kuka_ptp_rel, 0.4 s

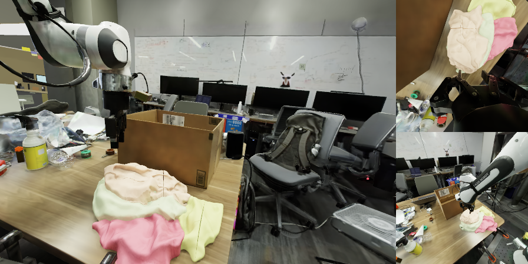R joints 9 2 0 -138 -1 138 -101, 478 75 219, -2 -1 -100, -94 -35 2, 61. Camera 17 -266 412, 96 16 -25, 18 -98 8

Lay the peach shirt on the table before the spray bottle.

PTP_REL {A1 -0.11, A2 0.20, A3 0.04, A4 -0.97, A5 0.07, A6 1.10, A7 -0.30}
GRIP(60.4)
